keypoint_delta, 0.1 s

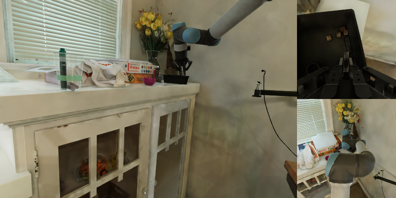R 221 12 1078, 24 91 34, 91 -9 -41, 10. Camera 466, 1 17 98, 100 -6 0

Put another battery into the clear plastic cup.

R468438446483504491468505509
